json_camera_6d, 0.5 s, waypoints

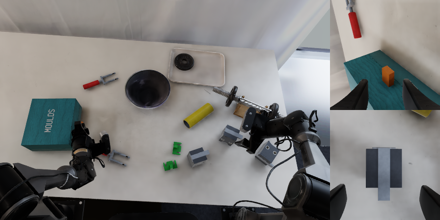R 285 86 816, -40 21 89, 45 -80 39, 81. L -303 77 820, -29 -49 82, -3 86 51, 37. Camera 867, 5 -42 -91
{"right": {"position": [0.285, 0.086, 0.816], "rotation": [-0.797, -0.561, -0.221, 0.454, -0.800, 0.392], "gripper": 0.081}, "left": {"position": [-0.303, 0.077, 0.820], "rotation": [0.957, -0.123, 0.263, -0.029, 0.861, 0.507], "gripper": 0.037}}

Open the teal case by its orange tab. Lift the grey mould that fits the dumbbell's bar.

{"right": {"position": [0.283, 0.086, 0.818], "rotation": [-0.796, -0.553, -0.246, 0.430, -0.803, 0.413], "gripper": 0.081}, "left": {"position": [-0.308, 0.079, 0.823], "rotation": [0.931, -0.050, 0.361, -0.138, 0.868, 0.477], "gripper": 0.036}}
